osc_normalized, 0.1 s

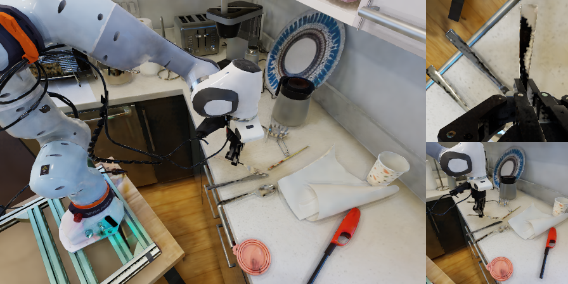R 417 -251 74, -1 0 -100, 93 37 -1, 9. Camera 38 -571 658, 46 53 -71, 75 -66 0

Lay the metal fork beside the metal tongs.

[0.023, 0.054, -0.002, -0.001, 0.000, 0.117, 1.00]
